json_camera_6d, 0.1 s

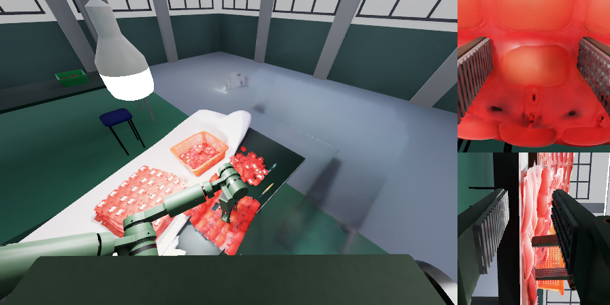R 55 449 641, -83 -40 39, 1 -71 -70, 32. L 14 314 765, 6 73 68, 50 -61 61, 60. Base. Camera 781, 1 -71 -70
{"right": {"position": [0.055, 0.449, 0.641], "rotation": [-0.555, 0.583, -0.593, 0.008, -0.709, -0.705], "gripper": 0.032}, "left": {"position": [0.014, 0.314, 0.765], "rotation": [-0.863, -0.299, 0.407, 0.501, -0.610, 0.614], "gripper": 0.060}, "base": [0.000, 0.000, 0.000]}

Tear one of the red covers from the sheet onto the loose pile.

{"right": {"position": [0.055, 0.449, 0.642], "rotation": [-0.556, 0.583, -0.593, 0.007, -0.709, -0.705], "gripper": 0.034}, "left": {"position": [0.014, 0.317, 0.763], "rotation": [-0.832, -0.334, 0.443, 0.551, -0.589, 0.592], "gripper": 0.056}, "base": [0.000, 0.000, 0.000]}
